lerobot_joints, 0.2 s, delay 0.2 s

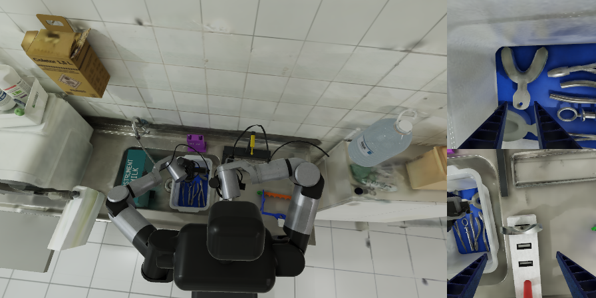R joints -113 -43 76 -119 -95 83 22, 289 -10 275, 25 -1 -97, -14 -99 -3, 92. L joints -53 63 -62 -102 68 57 130, 398 179 59, 18 -26 -95, -98 3 -20, 37. Camera 53 12 1326, 37 0 -93, 2 -100 1
{"right_j1.pos": -113.1, "right_j2.pos": -43.5, "right_j3.pos": 75.7, "right_j4.pos": -119.0, "right_j5.pos": -95.1, "right_j6.pos": 83.5, "right_j7.pos": 21.7, "right_grip.pos": 89, "left_j1.pos": -53.2, "left_j2.pos": 62.6, "left_j3.pos": -61.8, "left_j4.pos": -101.8, "left_j5.pos": 67.6, "left_j6.pos": 57.2, "left_j7.pos": 129.7, "left_grip.pos": 36}

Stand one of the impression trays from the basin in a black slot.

{"right_j1.pos": -113.1, "right_j2.pos": -43.5, "right_j3.pos": 75.7, "right_j4.pos": -119.0, "right_j5.pos": -95.1, "right_j6.pos": 83.5, "right_j7.pos": 21.7, "right_grip.pos": 89, "left_j1.pos": -52.8, "left_j2.pos": 62.0, "left_j3.pos": -62.2, "left_j4.pos": -101.0, "left_j5.pos": 66.8, "left_j6.pos": 56.2, "left_j7.pos": 130.5, "left_grip.pos": 36}
